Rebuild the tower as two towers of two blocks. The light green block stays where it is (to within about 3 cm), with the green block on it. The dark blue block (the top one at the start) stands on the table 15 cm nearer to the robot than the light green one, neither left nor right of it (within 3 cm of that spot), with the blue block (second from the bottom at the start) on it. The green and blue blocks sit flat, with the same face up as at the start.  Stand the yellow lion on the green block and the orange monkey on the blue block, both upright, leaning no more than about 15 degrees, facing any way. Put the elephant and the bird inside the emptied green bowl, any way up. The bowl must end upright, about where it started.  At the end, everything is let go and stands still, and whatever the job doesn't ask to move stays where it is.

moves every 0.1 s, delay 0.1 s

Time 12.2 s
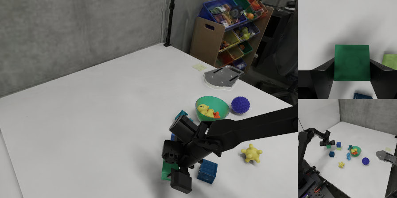C540 R518655338457590509517498599047

R499506500
R499502499
hold
hold
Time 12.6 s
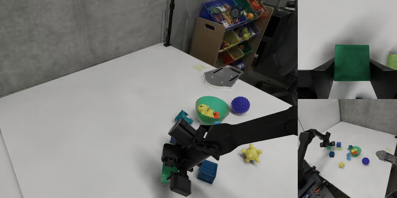C540 R518656338457590509517498599047

hold
R499507500
R498514501499500501500
R499514501
R500510500
R500504500500501500532
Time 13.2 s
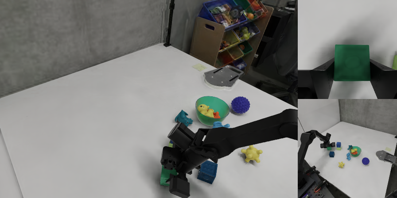C540 R517661339456589508516499599053

R500501500500500500533
R500501500500500500521
hold
hold
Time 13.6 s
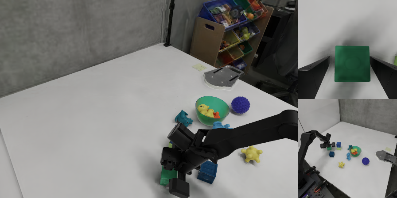C540 R517661338456589508516499599078

hold
hold
R503495500
R506490499
R512477500501501500500
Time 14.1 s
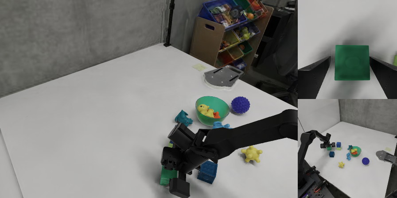C540 R518659338456589508517499599078

R517467502501502500500
R518456507503508501500
R517449513504514501500
R516451524504516502500
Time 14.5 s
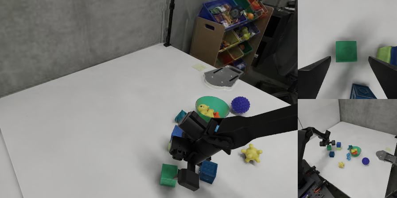C540 R524643341456588516526495596078

R517457533502515502500
R522474545499509500500
R525487552496504499500
R521503550495501500500
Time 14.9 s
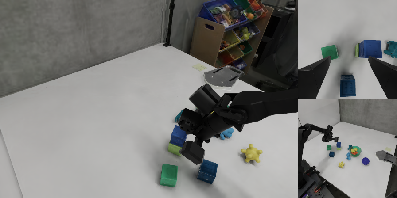C540 R533631361458588522540497592078

R515512545496499500500
R503516524
R496515510
R494509500
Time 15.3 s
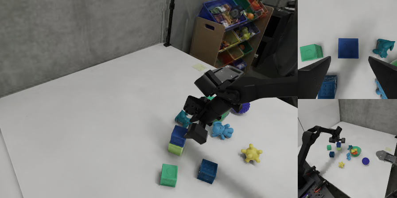C540 R535636370458589518539500592078

R498503500
hold
hold
hold
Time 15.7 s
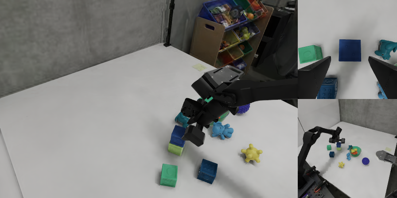C540 R534637370458589518539500592078

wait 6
R499503501
R497507501
R493515504499500501500
R490520505
R489520504
R491518504
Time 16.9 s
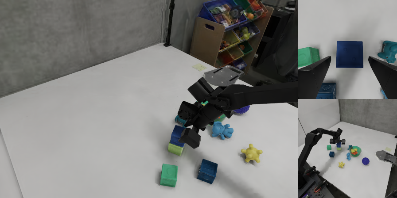C540 R531645371457589517539501592078

R494513502
R496508502
R498503501500501500464
R499500501500501500464
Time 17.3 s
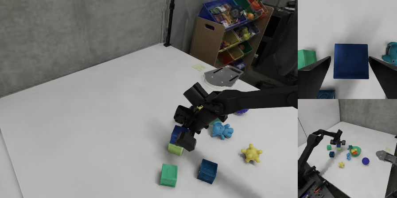C540 R530648372457589518539501592065

R500501500500500500478
R500500501501500500495
hold
hold
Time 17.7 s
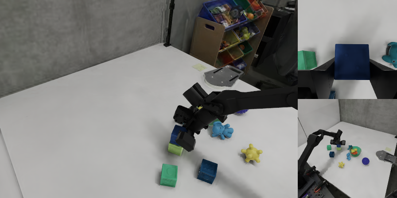C540 R529648372457588518540501592047

R500500500500500500505
R500494499
R500489499
R508481491
R515476483
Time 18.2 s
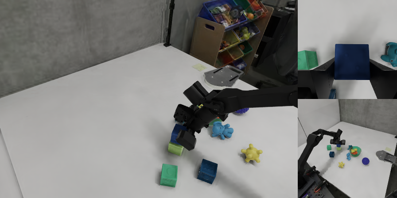C540 R530644371457589518540501592047

R529482465
R539491452
R544495447
R543495448500499499500
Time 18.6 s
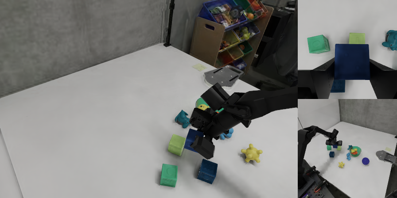C540 R544638354457589518540501592047

R531505463
R519516478
R507517491
R502514497
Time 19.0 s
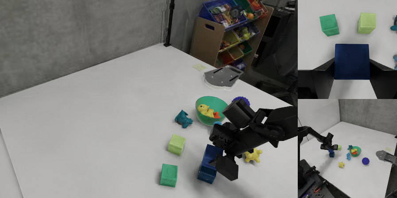C540 R553641343458589518539500592047

R500507500
R500502500
hold
hold
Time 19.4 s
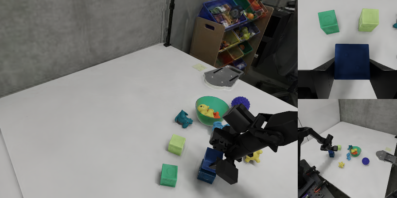C540 R553643343457589518539500592047

R499506501
R499514501501501500500
R499513501
R500509500
R500504501500500500533
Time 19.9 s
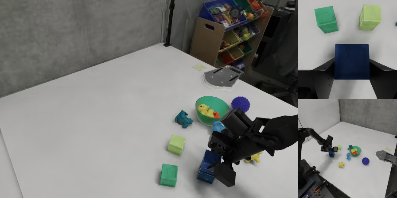C540 R553647343458589519540499592047

R500501500500500500533
R499499500500500500522
hold
hold
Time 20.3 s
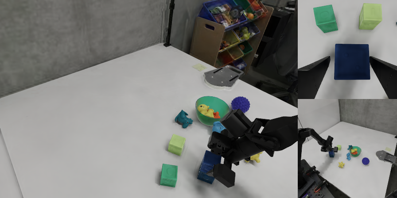C540 R553648343458589519540499592080

hold
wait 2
R502496500
R504491500
R508482498
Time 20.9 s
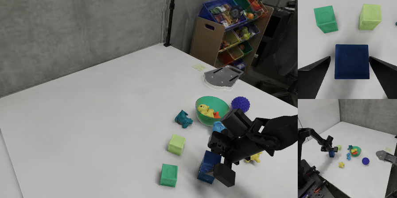C540 R553646343458589519540499592080

R510474497
R497471498505498500500
R483473499509496499500
R464484498510493499500
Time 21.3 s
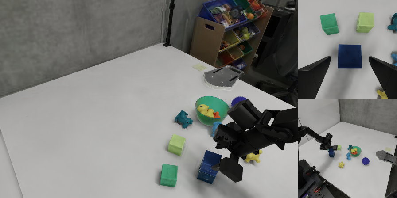C540 R552636342457587523537494593080

R453493498508492500500
R450512492499489500500
R452526487491487499500
R460533489490488500500
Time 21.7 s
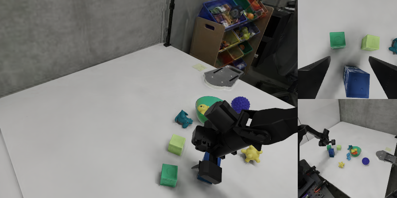C540 R533639340455587517524493597080

R466533491491491500500
R479524496495496500500
R489516500
R496508501
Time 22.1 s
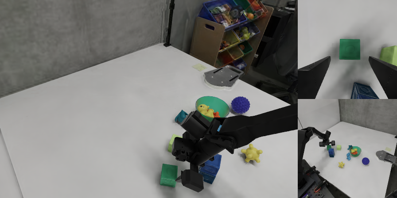C540 R524649338454588506516501599080

R498503500
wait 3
R499503500
R498507500
R492515501
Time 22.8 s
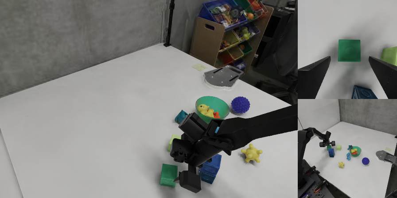C540 R523651338454588507516501599080

R488520502
R489520502
R490518502
R492512501
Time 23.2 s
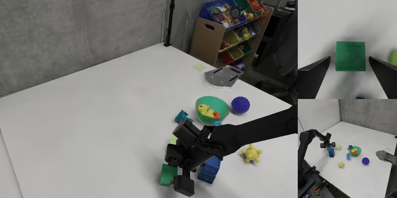C540 R519659339454589507516501599080

R495508500
R498504500501500500462
R499501500501500500462
R500500500500500500477
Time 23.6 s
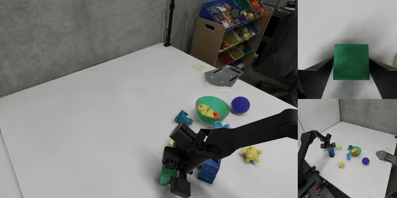C540 R518661339454588507516500599047

R500500500500500500495
hold
hold
R500500500500500500495
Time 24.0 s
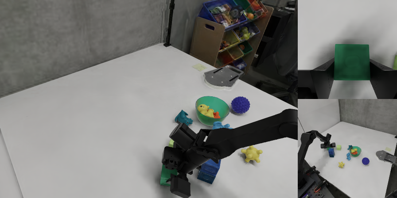C540 R518661339454588507516500599047

R500496500500500500506
R500491500
R502480505501503499500
R504472511502506499500
R510469528506516498500
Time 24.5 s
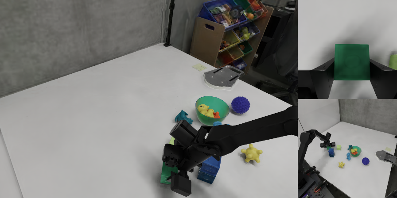C540 R518655340455589510519499598047

R515468542510525497500
R518470550507522498500
R517470551503515499500
R514474549496504502500
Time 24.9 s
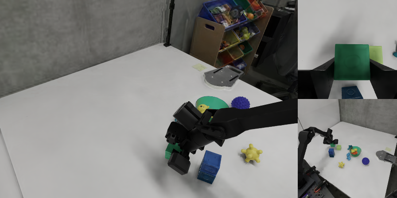C540 R525643359464588529545490589047

R512478545492497505500
R508496529493496504500
R504511515496497502500
R500517503
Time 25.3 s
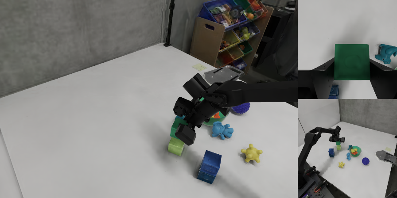C540 R528640372459589521544499590048

R500512501
R500505501
hold
hold
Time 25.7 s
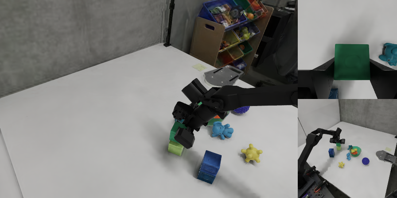C540 R528643372459589520543500590048

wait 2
R500508500
R500514500500501499500
R500514500
R499509500
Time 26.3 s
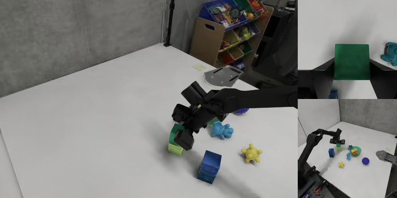C540 R528647371460589520543499590048

R499503500500500501532
R500500501500500501532
R500500500500500500521
hold
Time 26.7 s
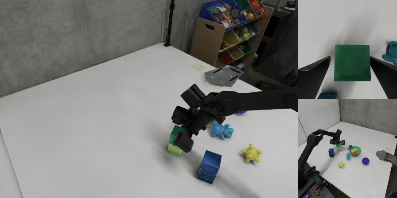C540 R528648372459589520543500590081

hold
hold
hold
R501495499
R502490498
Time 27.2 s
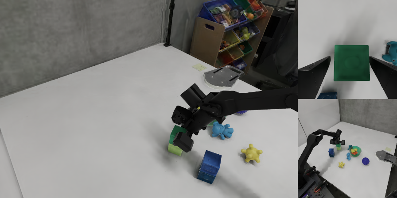C540 R528647372459589520543499590079

R507479497
R509471495
R512465496494500497495
R513463497489499494495
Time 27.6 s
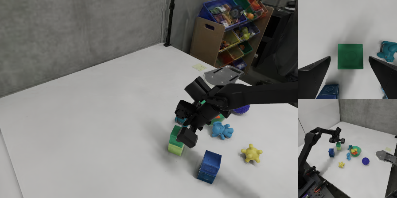C540 R531636371459589519544500590076

R525479517493505499491
R536499534499511504491
R542509547504515507491
R543509547504516507500
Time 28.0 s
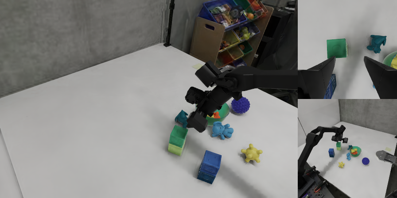C540 R544633382460590519554506584063

R541507546505515508495
R542508547505515508500
R543508547505514508500
R543508547505514507500
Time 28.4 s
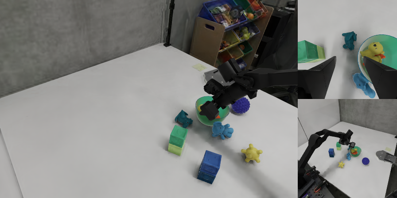C540 R561635400456583535570507571056

R532513540504511506500
R521516535504509504500
R505515521502504502500
R497512512
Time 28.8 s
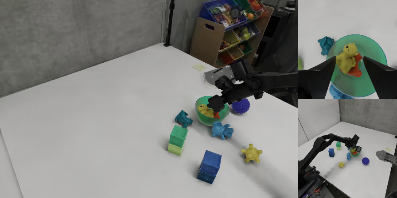C540 R571641414456578544578508562056

R496507504
R498503501
hold
hold
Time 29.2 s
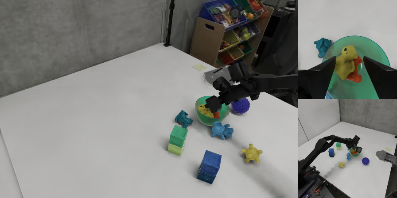C540 R569643415456578544578508563056

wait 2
R500503501
R498506503500501499500
R494514506499502497500
R491519510500502497500
R490520510
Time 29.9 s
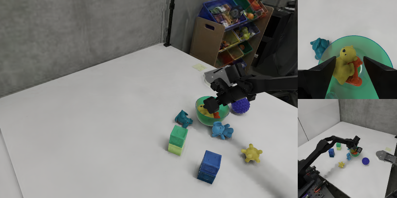C540 R567648417459580545579506561056

R491518509
R493511506
R496507504
R498503502500500499495
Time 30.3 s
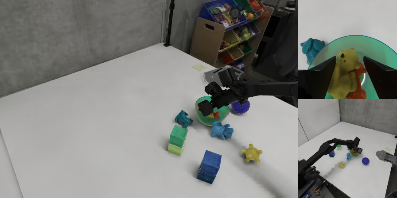C540 R565653420460580545579506561056

R499500501500500499495
R500501500500500500494
R500500500500500500494
R500501499499500500494
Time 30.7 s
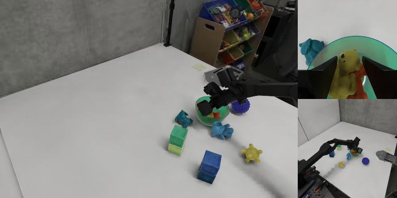C540 R565653420460580545579505561041

R500500500500500500494
R500501500500500500494
R500501499500500500494
R499499500500500500494
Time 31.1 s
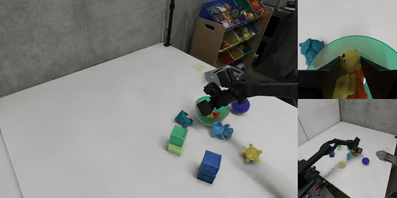C540 R565654420460580545579505561038

R500501499499500500495
R500499501500500500495
R500500500500500500507
hold
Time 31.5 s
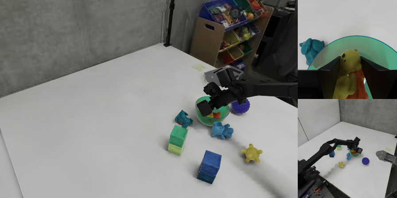C540 R565654420460580544579505561037

hold
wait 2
R501495500
R502490500
R505475499502501500500
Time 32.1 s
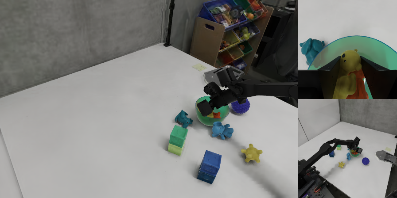C540 R565652420460581544579506561037

R508464499503502500500
R507452496508504500500
R505444493513506500500
R492451483520503499500
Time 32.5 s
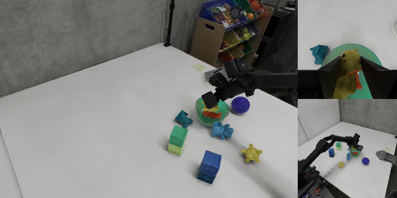C540 R568634418463576554582499557037

R482459475524498498500
R470473464529492496500
R463483457532488495500
R458487453533488495500
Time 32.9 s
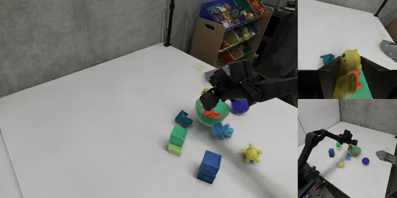C540 R556622405459552575576473559037

R458488453532489496500
R458487453531492498500
R458486453530493500500
R459489454528495502500
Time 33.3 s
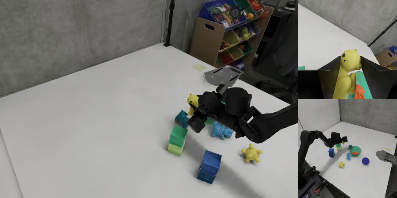C540 R538617386449518584566445551037

R460489455526496503500
R472502469518498502500
R485514483510500502500
R496517496504501501500
